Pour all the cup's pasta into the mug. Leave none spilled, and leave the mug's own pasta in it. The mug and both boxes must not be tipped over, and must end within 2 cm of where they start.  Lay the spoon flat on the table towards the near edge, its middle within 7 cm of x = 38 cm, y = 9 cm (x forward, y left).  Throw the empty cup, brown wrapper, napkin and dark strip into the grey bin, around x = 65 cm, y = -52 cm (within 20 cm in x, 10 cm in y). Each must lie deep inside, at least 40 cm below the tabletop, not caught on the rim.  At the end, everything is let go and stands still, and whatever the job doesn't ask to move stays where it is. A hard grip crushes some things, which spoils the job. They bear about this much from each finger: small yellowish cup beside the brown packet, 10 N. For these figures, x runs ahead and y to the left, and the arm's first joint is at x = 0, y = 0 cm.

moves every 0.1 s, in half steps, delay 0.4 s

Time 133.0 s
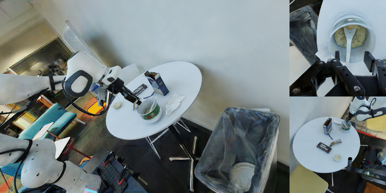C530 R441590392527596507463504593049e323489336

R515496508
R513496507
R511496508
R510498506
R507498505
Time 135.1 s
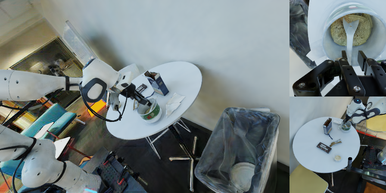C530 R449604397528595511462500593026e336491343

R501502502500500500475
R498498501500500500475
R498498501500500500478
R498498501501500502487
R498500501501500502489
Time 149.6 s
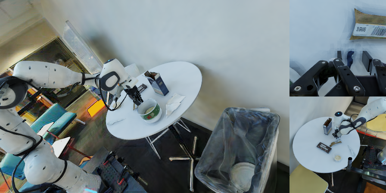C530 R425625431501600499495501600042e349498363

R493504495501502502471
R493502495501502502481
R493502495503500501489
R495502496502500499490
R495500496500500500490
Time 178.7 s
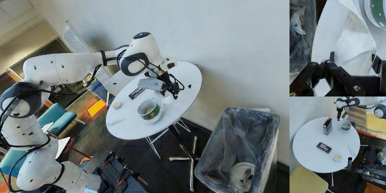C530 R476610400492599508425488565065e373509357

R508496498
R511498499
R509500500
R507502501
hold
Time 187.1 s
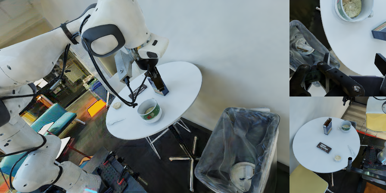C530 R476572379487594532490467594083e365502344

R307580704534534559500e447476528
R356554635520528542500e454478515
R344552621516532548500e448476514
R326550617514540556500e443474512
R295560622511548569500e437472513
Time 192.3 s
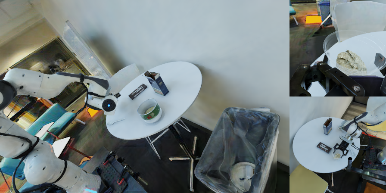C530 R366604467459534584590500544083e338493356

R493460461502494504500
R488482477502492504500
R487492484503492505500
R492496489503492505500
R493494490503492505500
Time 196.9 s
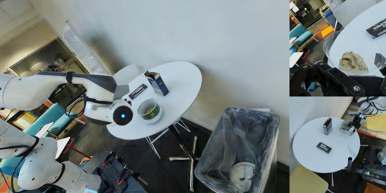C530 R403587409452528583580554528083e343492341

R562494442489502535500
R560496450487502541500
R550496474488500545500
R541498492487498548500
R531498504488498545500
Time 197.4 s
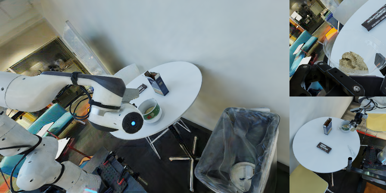C530 R411587399451526583572565522083e351495341

R530494509490498541500
R528490510492500540500
R531486511493502538500
R532482513495502537500
R533482512496504536500
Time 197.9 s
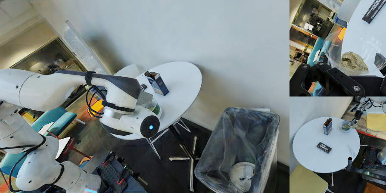C530 R418586393446520582551585514083e363500343

R532480513497504533500
R532482513496504531500
R529480512497504529500
R529480512497504529500
R527480513499504528500
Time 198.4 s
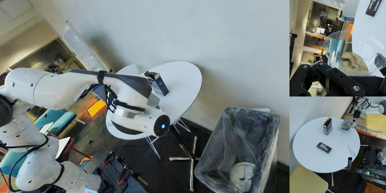C530 R421585393440511580526596506083e370505345

R530480514499504528500
R530480514499504528500
R530482514497504529500
R530482514497504529500
R530484514499504528500
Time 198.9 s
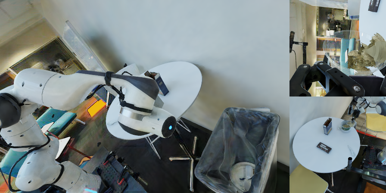C530 R423584394439505579506600499083e375509346

R530484514498504526500
R530484514500504525500
R524486512502504517500
R522488511505504509500
R518490509506504503500
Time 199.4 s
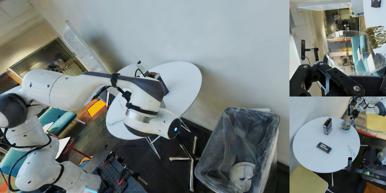C530 R426582395440498580487599493083e378512346

R516488509507504501500
R516462509508504498500
R518438509507504496500
R526412502509504486500
R534394496510504477500
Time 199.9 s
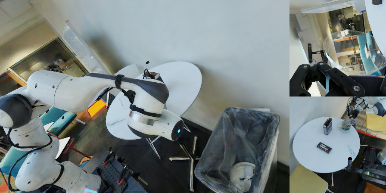C530 R428582395440494580478597490083e380513346

R542390489512504467500
R546396485512502462500
R534428491510502472500
R521460498509502482500
R509484504509502491500
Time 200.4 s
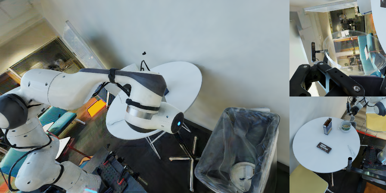C530 R431572395440494580483598494083e378512345

R504496507508502494500
R504496507509502495500
R503496505507502496500
R503498505505502497500
hold
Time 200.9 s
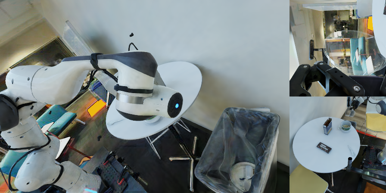C530 R436561393440500580495600496083e376509343

hold
hold
hold
hold
R505512497495502496500e500500500
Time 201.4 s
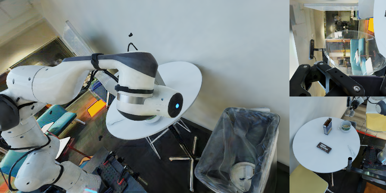C530 R436561393440499580497600499083e376510343

R523546492485500485500e508508507
R552598479466500466500e519518515
R589654458442494445500e532534526
R630690425423486423500e543548538
R669696392408474408500e551560550
R636638415429474429500e541550544
R661614394423464423500e543558547
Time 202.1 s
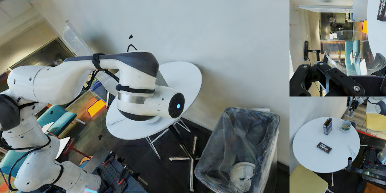C530 R440568392442509581505600492083e377511344

R693590373416452413500e541564553
R734558352403438402500e542572559
R679524394426450428500e534558548
R681486414426446433500e531560547
R679460428428444436500e528558544
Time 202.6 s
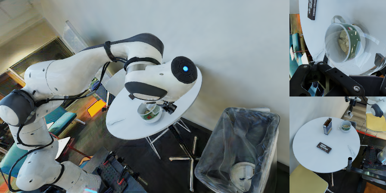C530 R461594378451562562546578458083e383517349

R675442437430444440500e524556542
R636442462444456455500e520548533
R588458478463472472500e515534524
R552474486477482483500
R533482485485490490500
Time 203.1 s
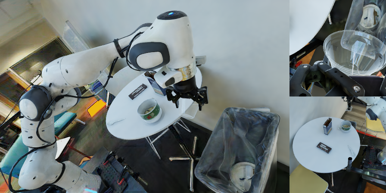C530 R497600357484598508589518457083e388526357

R525484487487492493500
R519482490489494492500
R519482492490494494500
R514486497493496495500
R509492500494498497500
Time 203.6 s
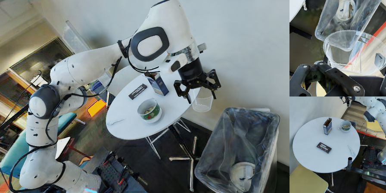C530 R508596354498600491595499468083e390530360

R504498500
hold
hold
hold
hold
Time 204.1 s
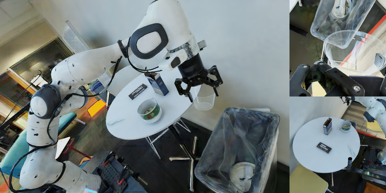C530 R511593353501599487596496471083e390531360

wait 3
R498498501503500501505
R498496501503500501505
R498494501
R498494501
R498484501
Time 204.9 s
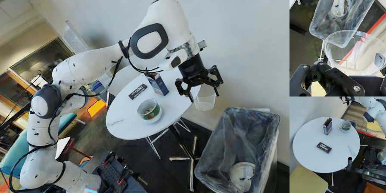C530 R511594353501599486596495471083e390531361

R498476501
R485448501
R469424501
R448410500
R432406500
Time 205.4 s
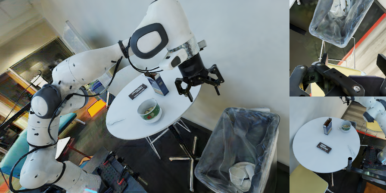C530 R511593353501599486596494471088e390531361

R438432503503500505500
R446466506504500507500
R457492505503500510500
R464506501503500510500
R470508500502500508500
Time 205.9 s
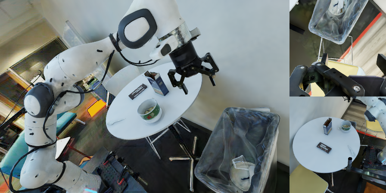C530 R510582352504599485595492471088e388527360

R476502501501500506500
R483496502
R490492503
R496494502
hold
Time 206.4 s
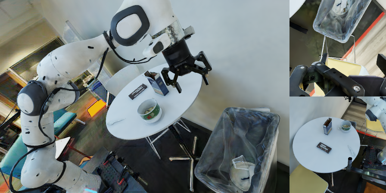C530 R505578352502599486595494470088e384522361

hold
R504502498
R504502498
R504502500
R504502500
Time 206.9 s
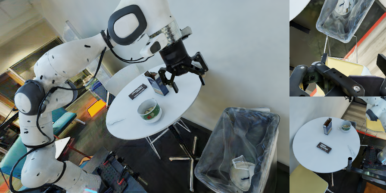C530 R503577353500599487595496471088e383521361

R504502500
R504502500
R504502500
R504502500
R504502500
R504500500
R504500500
R504498500
R504498500
R504498500
R504498498
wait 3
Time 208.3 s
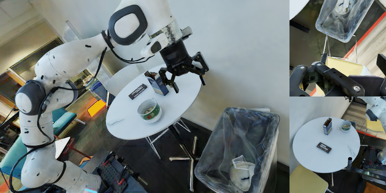C530 R503577353501599486596495471088e383521361

done
